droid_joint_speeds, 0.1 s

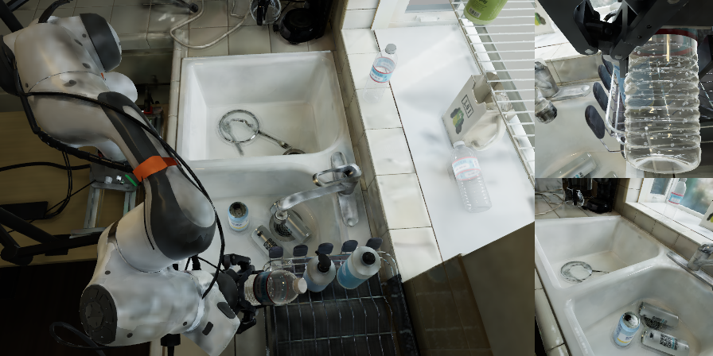R joints -44 10 -22 -97 42 108 -76, 411 -513 216, 55 17 -81, 1 -98 -20, 59. Camera 418 -627 931, 4 45 -89, 100 -9 0

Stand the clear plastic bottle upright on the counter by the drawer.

[-0.23, 0.15, -0.03, -0.10, 0.68, 0.12, -0.66, 0.78]
